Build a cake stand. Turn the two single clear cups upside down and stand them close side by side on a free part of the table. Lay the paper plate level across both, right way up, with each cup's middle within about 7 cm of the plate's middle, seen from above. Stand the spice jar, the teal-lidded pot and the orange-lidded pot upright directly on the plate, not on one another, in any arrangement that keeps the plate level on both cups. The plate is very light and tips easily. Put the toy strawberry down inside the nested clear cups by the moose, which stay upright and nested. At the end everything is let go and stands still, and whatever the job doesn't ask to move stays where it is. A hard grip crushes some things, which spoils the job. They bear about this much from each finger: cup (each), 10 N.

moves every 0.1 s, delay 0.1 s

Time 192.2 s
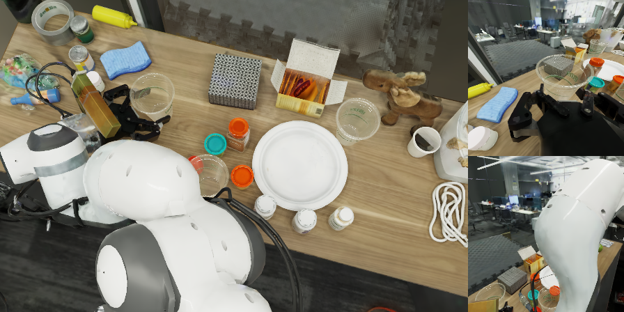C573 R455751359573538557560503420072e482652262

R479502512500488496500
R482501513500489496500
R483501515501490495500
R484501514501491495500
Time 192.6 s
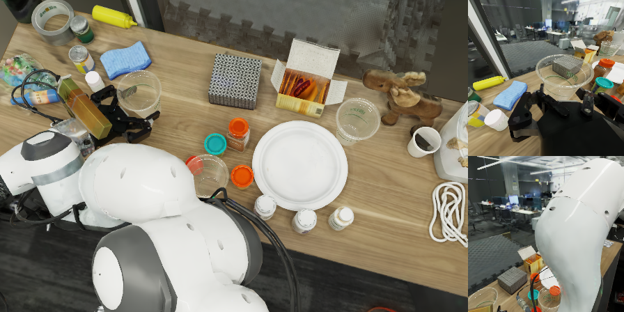C573 R449751361568536564568503427072e481652262

R486501512500492496500
R486502512500493496500
R488501512500493496500
R488501512501494496500
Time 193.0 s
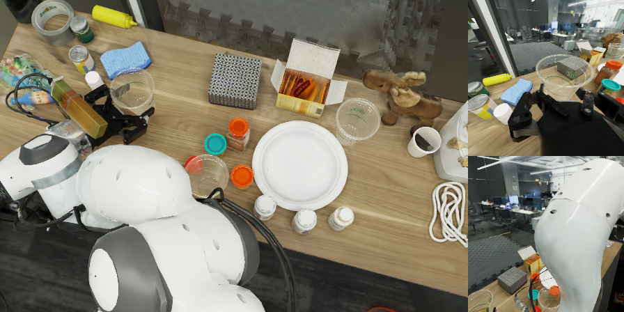C573 R446751363564535568572502431072e480652261

R488502512501494496500
R490502510514503513500
R493502509527511529500
R495503508538518543500
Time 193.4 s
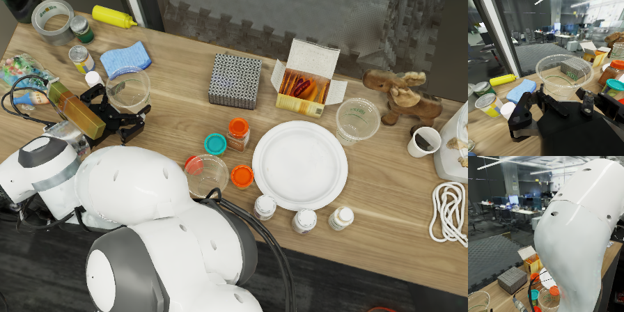C573 R444750364562533571570516431072e480653261

R496505506543522550500
R498507504545524554500
R500507503545525555500
R502506501546526555500
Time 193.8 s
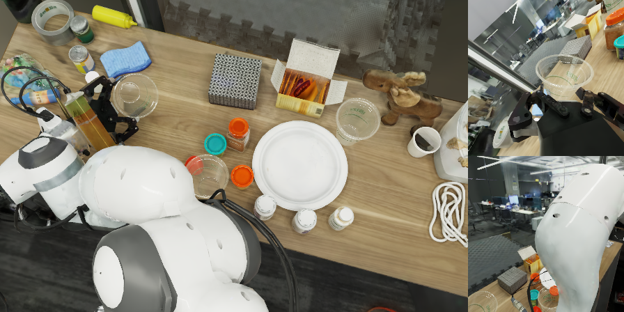C573 R442749366560533573531574441072e482654262

R503506500546527555500
R503506500546527555500
R503506500546527555500
R503506500545527555500
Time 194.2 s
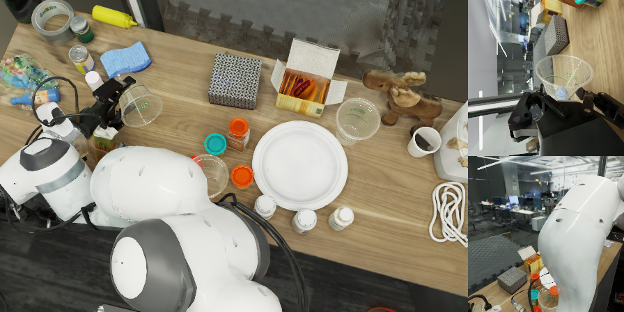C573 R442749366559534573469593482072e485658263

R504507499545528555500
R504507499545528555500
R505508499545528555500
R505509498545528555500
